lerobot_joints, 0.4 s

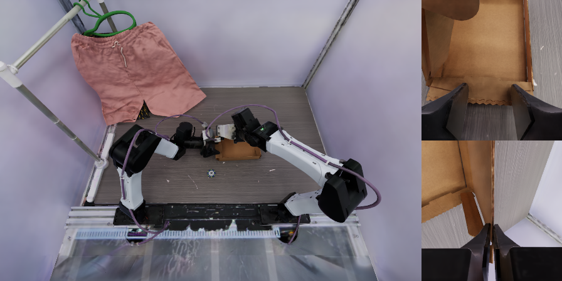R joints 37 81 61 -35 19 -63, 328 -164 171, 63 7 -77, 77 4 64, 1. L joints -32 116 47 44 49 19, 307 -33 47, 10 -96 -27, -99 -10 0, 51. Camera -116 -7 855, 49 1 -87, -1 -100 -1
{"right_j1.pos": 36.8, "right_j2.pos": 81.0, "right_j3.pos": 61.3, "right_j4.pos": -35.2, "right_j5.pos": 19.1, "right_j6.pos": -62.9, "right_grip.pos": 1, "left_j1.pos": -32.3, "left_j2.pos": 115.8, "left_j3.pos": 46.5, "left_j4.pos": 44.5, "left_j5.pos": 49.0, "left_j6.pos": 19.5, "left_grip.pos": 57}

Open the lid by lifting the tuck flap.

{"right_j1.pos": 30.4, "right_j2.pos": 96.5, "right_j3.pos": 84.2, "right_j4.pos": -58.0, "right_j5.pos": 10.4, "right_j6.pos": -67.7, "right_grip.pos": 0, "left_j1.pos": -32.3, "left_j2.pos": 115.8, "left_j3.pos": 46.5, "left_j4.pos": 44.4, "left_j5.pos": 49.0, "left_j6.pos": 19.5, "left_grip.pos": 56}
